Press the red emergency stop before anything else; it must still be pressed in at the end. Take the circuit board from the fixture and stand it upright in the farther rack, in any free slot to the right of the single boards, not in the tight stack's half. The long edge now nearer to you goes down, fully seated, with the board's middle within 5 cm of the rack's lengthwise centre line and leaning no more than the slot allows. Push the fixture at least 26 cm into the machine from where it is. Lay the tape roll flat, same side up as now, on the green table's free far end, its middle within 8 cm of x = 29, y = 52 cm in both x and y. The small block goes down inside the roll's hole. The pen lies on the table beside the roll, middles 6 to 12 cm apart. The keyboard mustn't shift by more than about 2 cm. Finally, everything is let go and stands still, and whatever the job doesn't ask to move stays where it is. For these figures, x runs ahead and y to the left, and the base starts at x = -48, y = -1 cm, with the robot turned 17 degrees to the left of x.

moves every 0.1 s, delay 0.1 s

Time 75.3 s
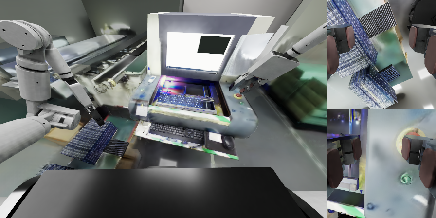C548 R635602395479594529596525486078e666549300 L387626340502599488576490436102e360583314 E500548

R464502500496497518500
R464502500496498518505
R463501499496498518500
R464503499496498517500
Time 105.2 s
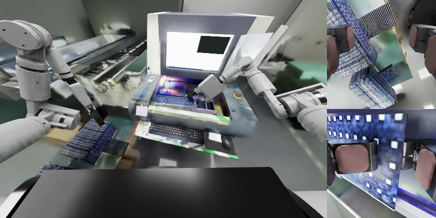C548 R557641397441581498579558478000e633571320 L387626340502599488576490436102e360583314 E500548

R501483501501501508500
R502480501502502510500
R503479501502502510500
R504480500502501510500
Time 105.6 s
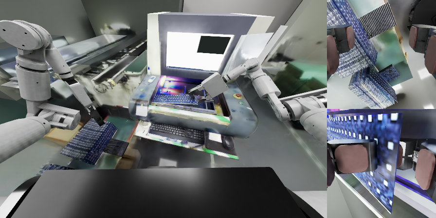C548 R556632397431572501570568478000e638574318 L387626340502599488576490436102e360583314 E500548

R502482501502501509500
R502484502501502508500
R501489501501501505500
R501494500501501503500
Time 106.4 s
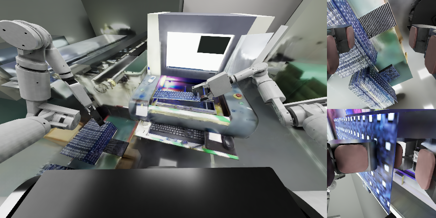C548 R557624398421561505559578479000e643579314 L387626340502599488576490436102e360583314 E500548

hold
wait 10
R503492498506497499500
R507485496513495498500
R509483495515495498500 Le481489496
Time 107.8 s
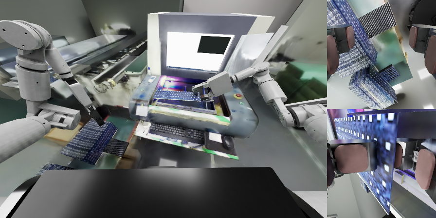C548 R557621397421561507560579486000e645579313 L387626339502599488576490436102e360582313 E500548

R510484494515495497500 Le475486494
R510484494515495497500 L496499499
R510483494515494498500 L501500500
R511484494515494498500 Le479486494
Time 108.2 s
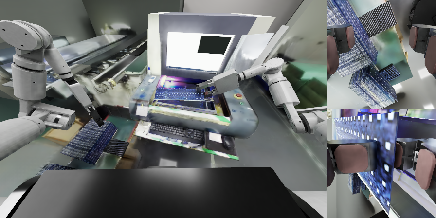C548 R561613395422561515562578510000e654582306 L386626339502599487576490436102e355580312 E500548

R510484495515495498500 Le475483493
R508484494515495498500 L497500499
R507485492514494498500
R504487488513492498500
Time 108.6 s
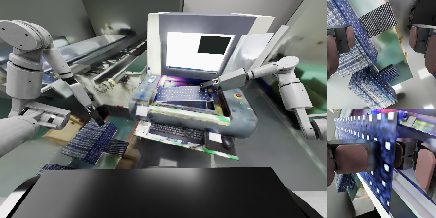C548 R565606392422558522562571533000e660583300 L387626340502599487576490436102e351577311 E500548

R500488486513490498500 Le485488495
R496490484511489499500 Le486488495
R492491482509488500500 L498500499
R489492480509487500500 L522495496497500493475
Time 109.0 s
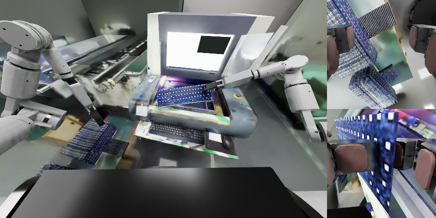C548 R564601387419556520556561556000e663583298 L387626339502599487576490436102e349574310 E500548

R488492479508486500500 L545490492493501487475
R487493479507486500500 L551488491492501486500
R486493479507486500500 L552488491493501486500
R485494479507486500500 L552488492493501485500
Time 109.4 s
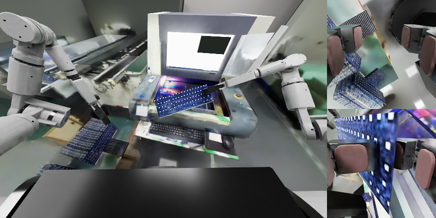C548 R560598377416554509542553574000e660583301 L404622336519596478572471437078e353575313 E500548

R485494479508486500500 L551488492492501485500
R483495477507486500500 L551488491492500486500
R481497476506486500500 L551488491493500486500
R478499476507485499500 L551488491493501485500e520516503
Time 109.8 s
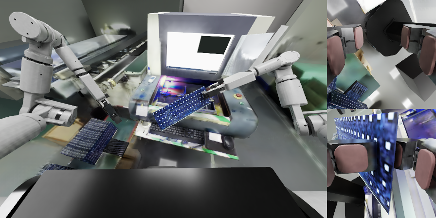C548 R553596367416554497525544586000e655582305 L427617333539586468562450440077e360578315 E500548

R476501476506486499500 L551488491492501485500e522518502
R474503474506486498500 L553488491492501485500
R473505473506486498500 L552488492493500485500
R472504473505486498500 L551488492493500486500
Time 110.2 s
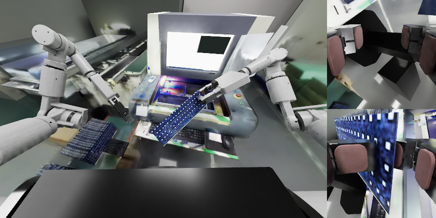C548 R543597356419556484506535594000e648581310 L449612330557571459547431446078e369586316 E500548

R471505473505486498500 L550488491492501486500
R471505473506486498500 L551487491492501485500
R472506472506486498500 L552487492492500485500
R483503484503492499500 L551488492492500486500
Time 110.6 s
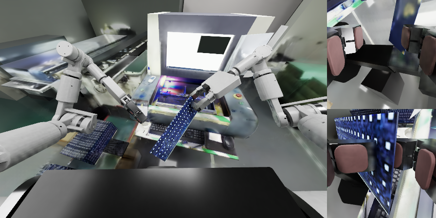C548 R531599344425560472486527595000e640581315 L471607326570552451529417453078e379594314 E500548

R495500496 L551488492493501486500
L551487492493501486500
L551487492492500486500
L529493496495500492500
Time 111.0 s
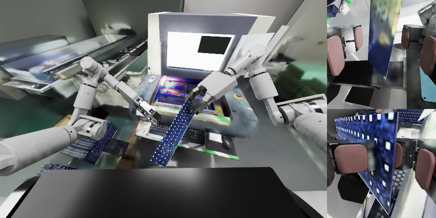C548 R528600341427561470482525595000e636581317 L494602323578530445509408462077e390603312 E500548

L507498500
L501499503
L501499503
L500499503
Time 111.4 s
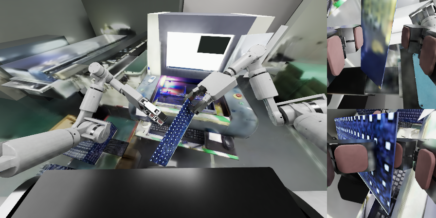C548 R528600341427561470482525595000e636581317 L499601322579524444504406465077e394605310 E500548

hold
hold
hold
hold
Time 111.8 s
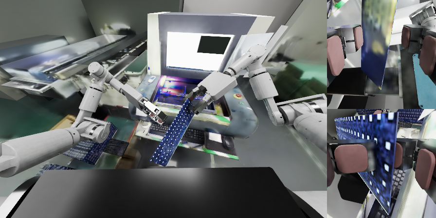C548 R528600341427561470482525595000e636581317 L499601322580524445504406465077e393605310 E500548

hold
L508501493500500500476
L515503485500500501476
L517504482
L517503483
L515504485e499509494
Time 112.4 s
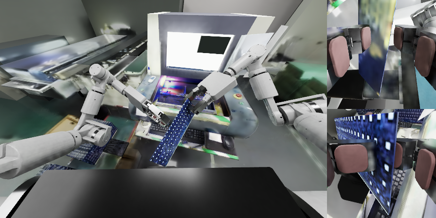C548 R528600341427561470482525595000e636581317 L504602317580525445505406465052e395609308 E500548

L514505487e496506496
L511507491
L510507494
L510507494
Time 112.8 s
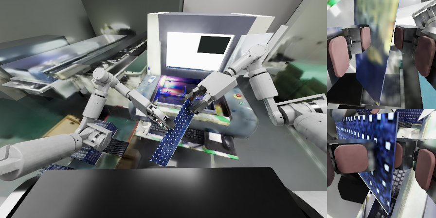C548 R528600341427561470482525595000e636581317 L510604313580525445505406465052e395612306 E500548

L510506494
L505504496501500500473e493499501
L501501499501500500472e489497503
L499502500
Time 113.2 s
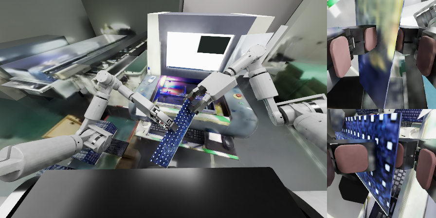C548 R528600341427562470482526595000e636581317 L514606311580525445505407464023e396613305 E500548

hold
L502500499499500500480
L503500498499500499479
L508501494498501498495e498502499
